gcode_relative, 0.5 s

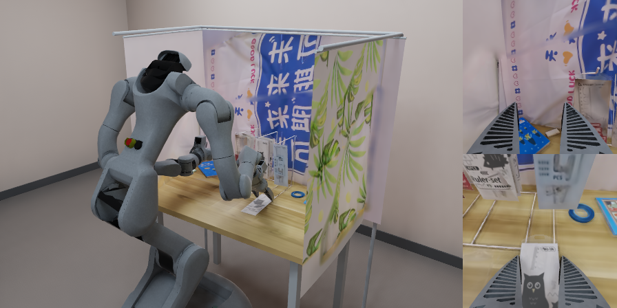R 510 -87 20, 61 9 -79, 15 -99 0, 75. L 493 234 227, 94 34 -3, 34 -94 0, 85. Camera -992 -1146 915, 72 61 -34, 65 -76 0

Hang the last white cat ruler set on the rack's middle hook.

T1 G91 G1 X-3.7 Y2.1 Z19.9 A0.5 B-3.5 C-0.2 S61.9
T2 G91 G1 X0.0 Y0.0 Z0.0 A0.0 B0.0 C0.0 S85.8
